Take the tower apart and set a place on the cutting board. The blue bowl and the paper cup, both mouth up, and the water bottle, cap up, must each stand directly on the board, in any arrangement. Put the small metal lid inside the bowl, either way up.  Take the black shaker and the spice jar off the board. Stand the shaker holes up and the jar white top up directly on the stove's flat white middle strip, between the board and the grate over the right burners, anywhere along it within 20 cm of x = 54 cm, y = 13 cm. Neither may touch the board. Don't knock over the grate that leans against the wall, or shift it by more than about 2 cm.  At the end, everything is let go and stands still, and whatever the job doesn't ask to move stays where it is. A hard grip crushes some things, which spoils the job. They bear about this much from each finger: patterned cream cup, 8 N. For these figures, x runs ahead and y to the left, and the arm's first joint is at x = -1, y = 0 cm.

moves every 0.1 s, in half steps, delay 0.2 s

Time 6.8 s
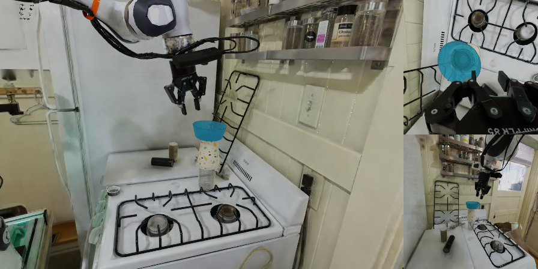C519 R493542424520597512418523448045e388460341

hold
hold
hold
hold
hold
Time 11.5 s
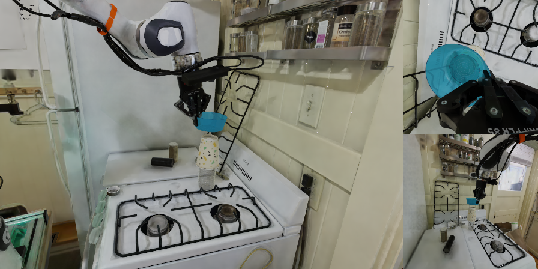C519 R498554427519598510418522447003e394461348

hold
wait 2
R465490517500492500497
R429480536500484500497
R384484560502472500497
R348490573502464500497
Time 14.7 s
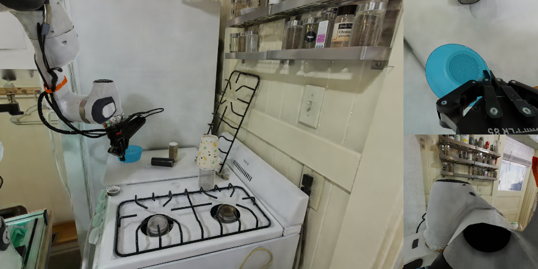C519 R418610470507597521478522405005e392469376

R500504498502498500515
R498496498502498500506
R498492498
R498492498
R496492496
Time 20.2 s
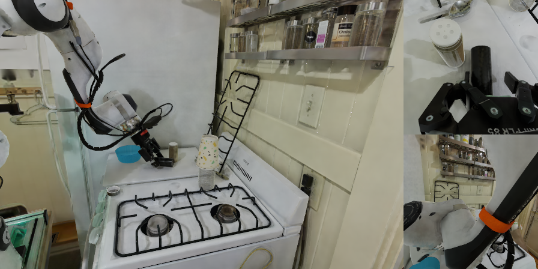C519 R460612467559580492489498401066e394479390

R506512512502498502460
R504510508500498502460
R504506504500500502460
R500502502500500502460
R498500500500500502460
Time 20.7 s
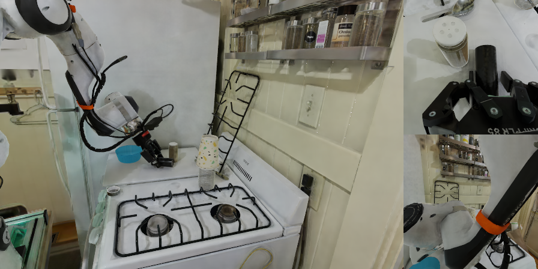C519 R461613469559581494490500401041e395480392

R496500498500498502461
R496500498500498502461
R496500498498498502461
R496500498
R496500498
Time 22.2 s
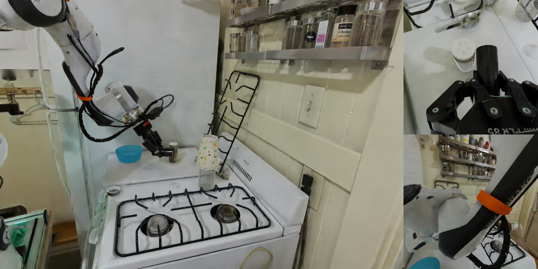C519 R461600472558581497493501400039e395476386

R495494480496506500490
R498490484498506500490
R498488488
R498488492
R498492494
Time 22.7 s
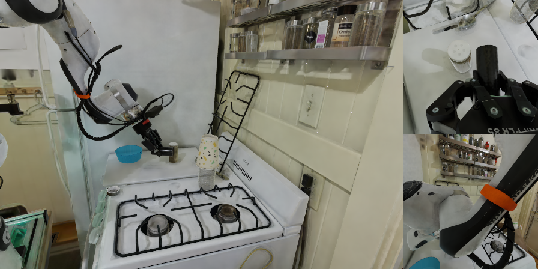C519 R461600470558581495491500400039e394475385

R498496496
hold
hold
hold
R500502504
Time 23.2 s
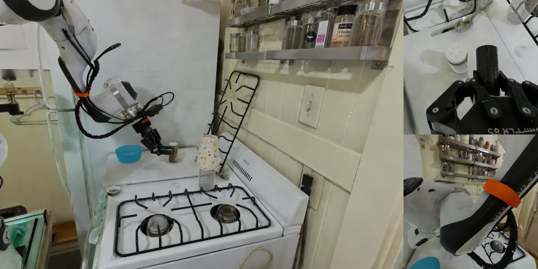C519 R461599469558581494490500400039e394474383

R500502504
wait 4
R479500477509508520490
R456498451517514539490
R434494422528520561490
R421482398538522573490
R419474390540522575490
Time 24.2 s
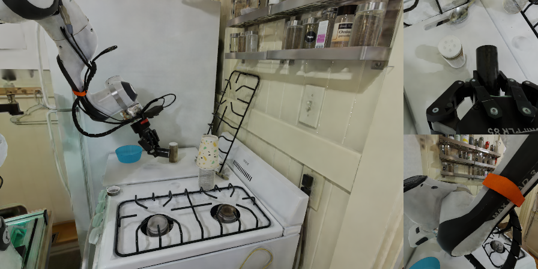C519 R455601465544590494483502402039e394471379

R437472410534516553490
R439474416532516549490
R452480439525512535490
R462486439527514543490
R481486453523512531490
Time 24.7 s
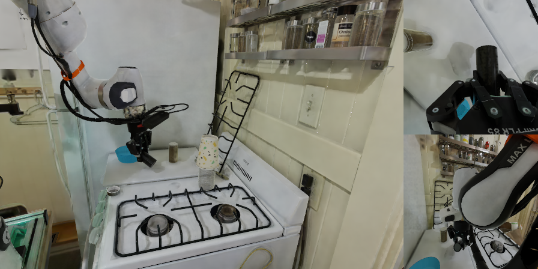C519 R441599449501599510465510407039e393464362

R486486440527516545490
R510484434532520557490
R534482429536526571490
R580482435540528575490
R612484446540530577490
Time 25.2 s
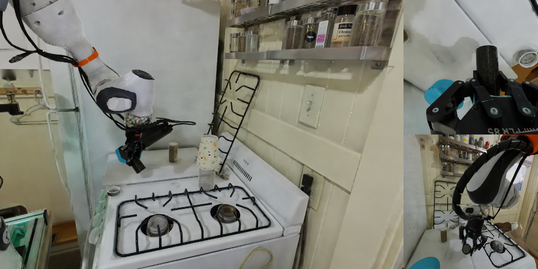C519 R438597438467590530449510415039e396464357

R631498464538528573490
R637516474534524571490
R604552487522514549490
R570578498509506528490
R534584507500500512490
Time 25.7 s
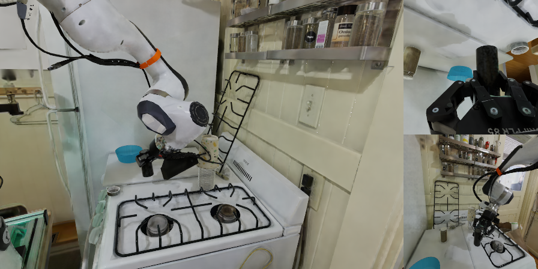C519 R455593429443561556432504427039e409468361

R514568512498496506490
R508548508
R512536502
R514524498
R512516496
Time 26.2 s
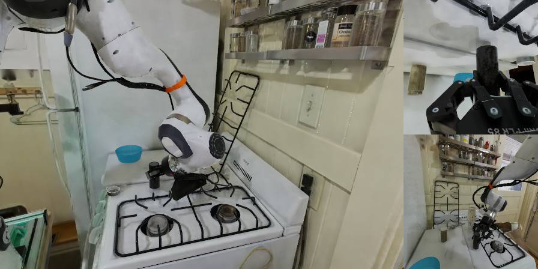C519 R458605431440557556432501426039e421477368

R512512496
R510510494
R510510494498502500531
R510510494498502500531
R510510494498502500531
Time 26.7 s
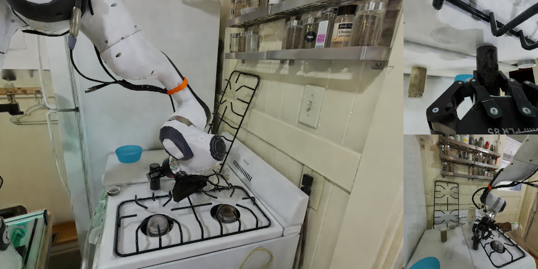C519 R458605431440557556433501426039e422478369

R508510496498502500523
R506508496498500500514
R502506498498500500505
R500504498
hold
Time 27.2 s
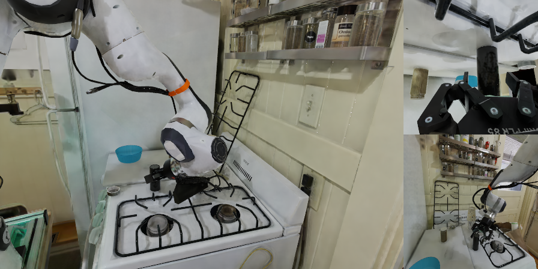C519 R460606430440557556432501427070e423478369

hold
hold
hold
hold
hold
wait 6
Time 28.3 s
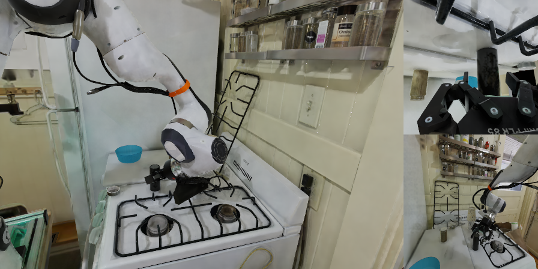C519 R460607430440557556432501427070e424478369

R517474483
R537452467
R533418457490508494493
R519388453480516489493
R465376463459528475494
R415378477443538464500
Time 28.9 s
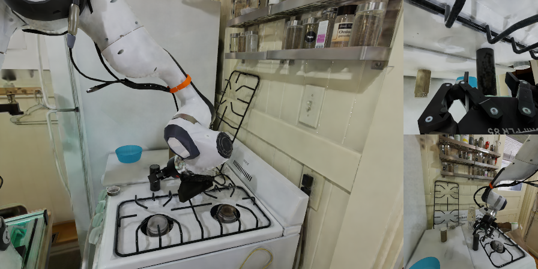C519 R465601425443562554431499428063e417474364

R362428486435542454500
R326476489432544452500
R309528480432546450500
R313564468430548450500
R341574463437546456500
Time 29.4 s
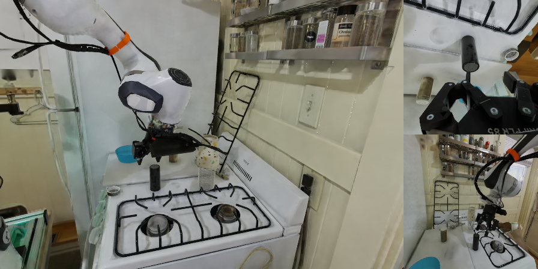C519 R449589424474592530415493448063e391461348

R363572464443542458500e428502500
R407552473461532469500e452502507
R447532478477522481500
R485516480490516492500
R507506482496510498500
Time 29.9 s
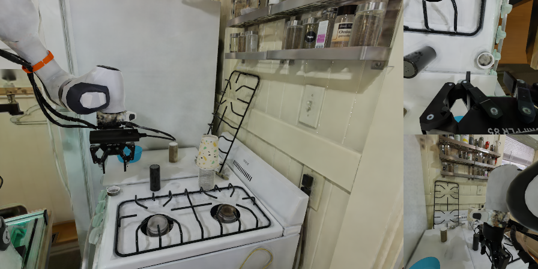C519 R424600421499600502406500466063e377460342

R511502484498508500500
R506502488
R502502490
R500502490
R500502492
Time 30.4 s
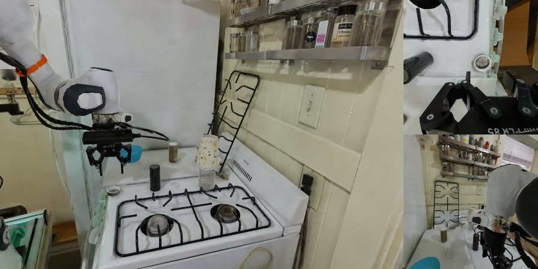C519 R425600420500600501405500470063e376460343

R498500494
R498500496
hold
hold
hold
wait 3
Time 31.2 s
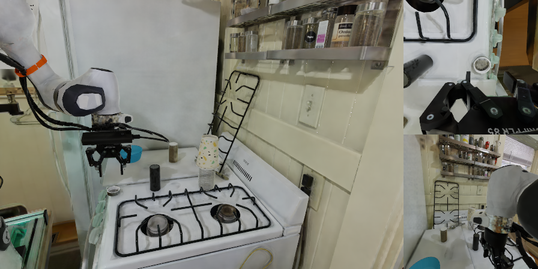C519 R425601419500600501404500470063e377460344

R498534500
R496570502
R498590504
R498602506
R500588510
R502572512
R504548514
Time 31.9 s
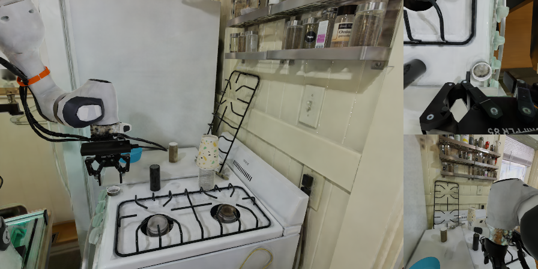C519 R424612418501600500405501470063e382461350

R506530516
R506516516
R506510516
R506508516502500500460
R506508516502500500460
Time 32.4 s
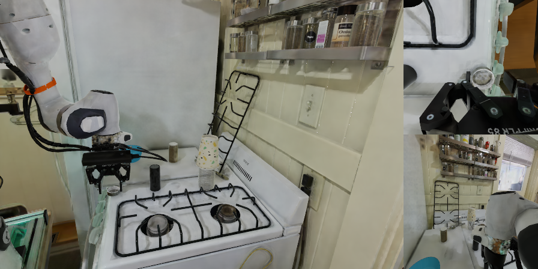C519 R424617417500600499405500470063e387462355

R504508512502500500460
R502508508502500500460
R500508504500500500460
R498508500500500502460
R498508498498500502460
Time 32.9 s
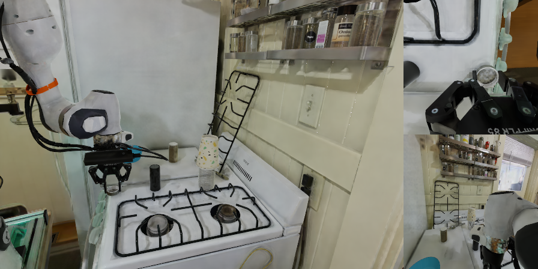C519 R425617420501600501405501470042e388462356

R496508496
R496508496
R496508494
R496508494
R496484494
R496460494
R496436494
R496416496
R496422496
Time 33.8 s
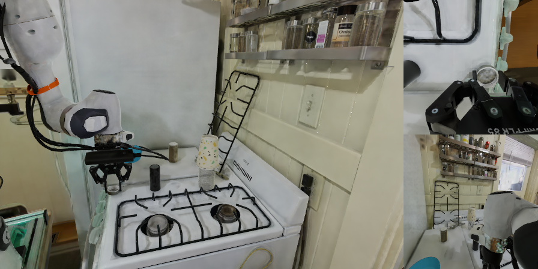C519 R425616420500600499404500471042e387462355

R492440496
R488460494
R486474492
R484480493
R484480493
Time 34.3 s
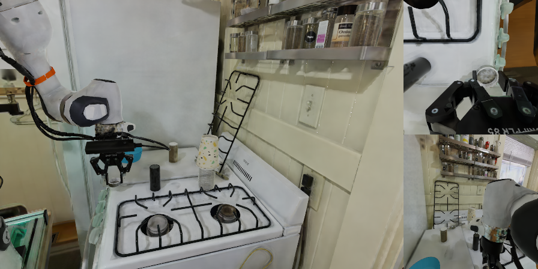C519 R427609420501600499404501472042e382461350

R486480492
R490484494
R496488494
R500496496
hold
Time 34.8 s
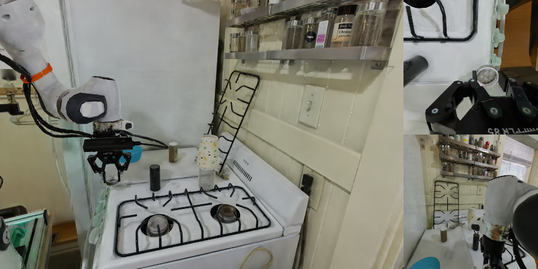C519 R424606419500600500405500470042e380460348

R502504500
R502504502
R502504504
R502504504
R500504504
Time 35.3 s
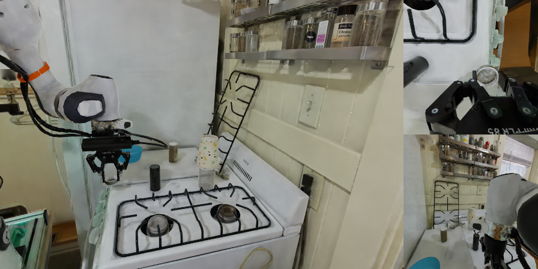C519 R424606419500600500405500470042e379460346

R500504504
R500504504
R502502504
R502502506
R504500506
R502500506
R502500504
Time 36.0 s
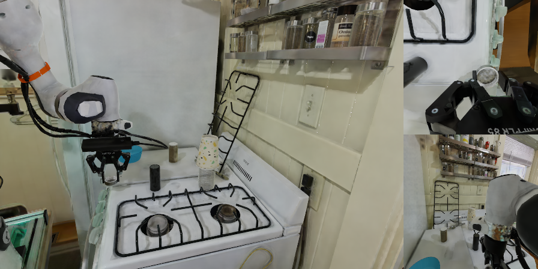C519 R424606419500600499405500470042e379460347

hold
hold
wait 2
R499488534502508498490
R498476570502516498490
R494462616500528498490
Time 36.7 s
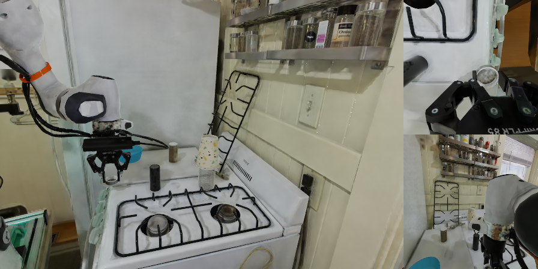C519 R425606420500600500405500470042e380460348

R487454646498536500490
R485450661496540502490
R487452666494542502490
R489458668494544502490
R491466670494544502490
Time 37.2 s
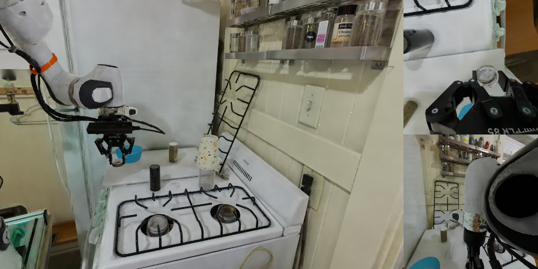C519 R423596444501600503401501488042e385462355

R491498670494544502490
R491526670492544502490
R494560638492538502490
R497582608492530502490
R502590564492520500490
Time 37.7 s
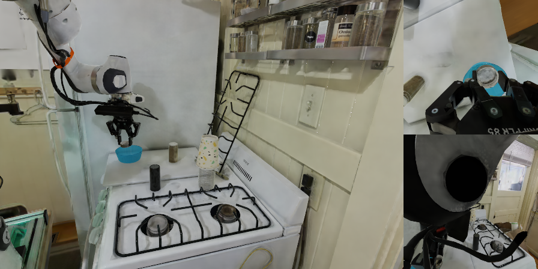C519 R421593474500600503401500513042e395468371

R507586536494514498490
R507568520498508498490
R504552512500506496490
R504534508500504496490
R502524506500504494490
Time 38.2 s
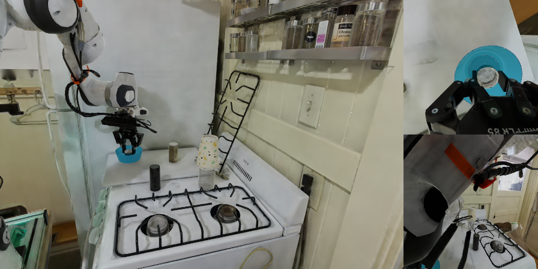C519 R421609481498600500402498520042e404477384

R502512506500504494490
R502506506500504494490
R502500506500504496490
R502498506500504496490
R502498504500504496514
